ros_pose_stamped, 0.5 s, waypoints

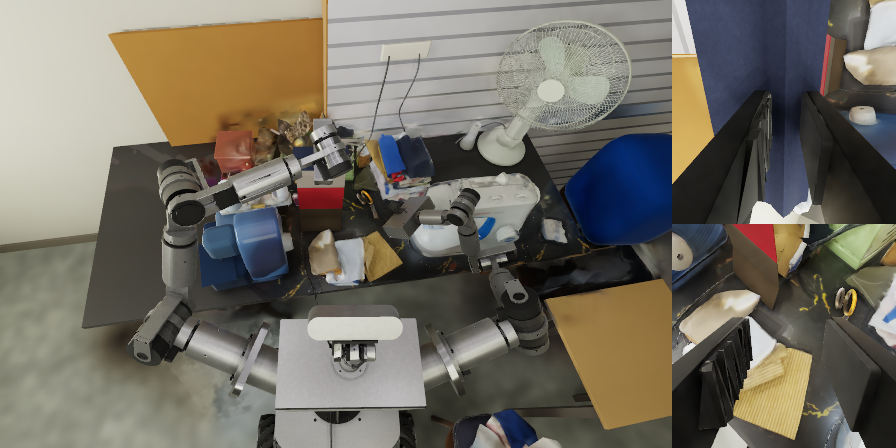R 411 -137 232, 44 50 -75, 75 -66 0, 44. L 453 57 458, 47 1 -88, -88 -2 -47, 17. Camera -157 48 1233, 48 -3 -88, -1 -100 2
right_pose: {position: {x: 0.4108, y: -0.1375, z: 0.2323}, orientation: {x: -0.853, y: -0.383, z: -0.321, w: 0.147}}
right_gripper: {position: 0.0439}
left_pose: {position: {x: 0.4530, y: 0.0565, z: 0.4584}, orientation: {x: -0.693, y: 0.680, z: -0.167, w: 0.174}}
left_gripper: {position: 0.0169}

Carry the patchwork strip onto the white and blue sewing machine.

right_pose: {position: {x: 0.4150, y: -0.1275, z: 0.2323}, orientation: {x: -0.827, y: -0.375, z: -0.382, w: 0.175}}
right_gripper: {position: 0.0383}
left_pose: {position: {x: 0.4530, y: 0.0525, z: 0.4804}, orientation: {x: -0.642, y: 0.726, z: -0.184, w: 0.163}}
left_gripper: {position: 0.0000}
